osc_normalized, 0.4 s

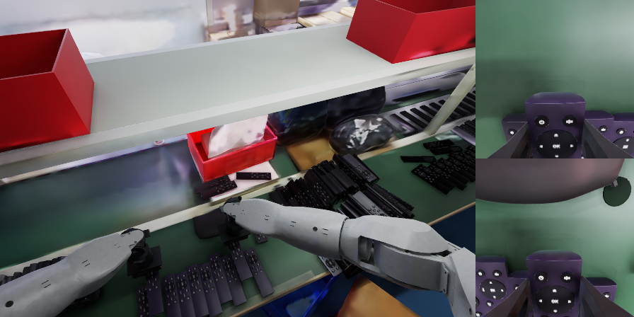R 535 77 61, 0 6 -100, 34 -94 -6, 42. L 432 353 58, -1 0 -100, 32 -95 -1, 42. Base. Camera 159 62 906, 69 0 -73, 0 -100 0

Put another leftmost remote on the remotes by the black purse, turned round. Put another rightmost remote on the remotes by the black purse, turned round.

[-0.018, -0.015, -0.004, -0.011, 0.016, 0.018, 1.00, 0.010, -0.001, 0.008, 0.000, -0.002, -0.002, 1.00, 0.000, 0.000, 0.000]
